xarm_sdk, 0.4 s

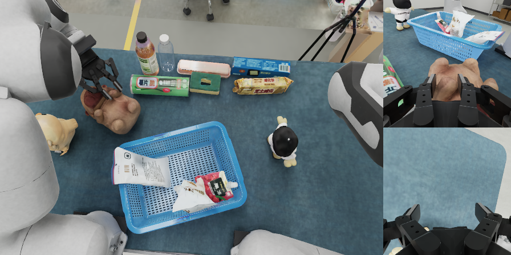R 334 -445 239, -23 -21 -95, -93 -25 28, 85. L 433 262 125, -57 -69 -45, -79 60 8, 35. Camera 69 -31 906, 33 4 -94, 11 -99 0
right.set_servo_cartesian([333.9, -444.6, 238.8, 163.8, -8.1, -72.6])
right.set_gripper_position(849)
left.set_servo_cartesian([433.0, 262.0, 124.5, 170.5, -62.7, -118.7])
left.set_gripper_position(345)

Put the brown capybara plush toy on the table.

left.set_servo_cartesian([437.1, 268.2, 145.3, 170.3, -62.6, -118.6])
left.set_gripper_position(494)
